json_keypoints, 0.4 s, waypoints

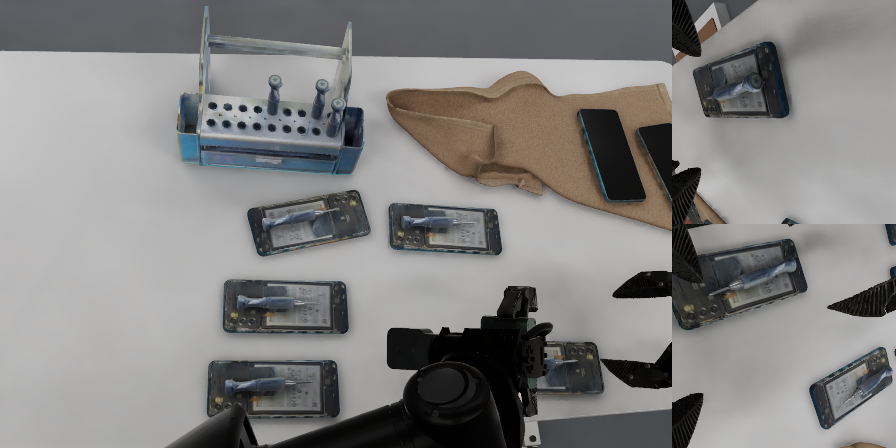R 355 -305 44, 24 50 -83, 92 -40 2, 94. L 326 -202 61, 19 -62 -76, 96 -5 27, 94. Camera 152 207 889, 38 -16 -91, -6 -99 15
{"right": {"points": [326.2, -365.6, 143.2, 302.2, -282.5, 42.3, 407.1, -327.6, 44.9]}, "left": {"points": [303.3, -127.0, 151.8, 380.5, -204.6, 76.4, 270.8, -199.3, 45.1]}}

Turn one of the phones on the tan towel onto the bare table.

{"right": {"points": [440.3, -406.1, 151.3, 463.2, -318.5, 53.9, 535.0, -407.2, 58.0]}, "left": {"points": [312.0, -110.2, 156.6, 396.4, -195.7, 99.9, 295.0, -185.5, 48.5]}}
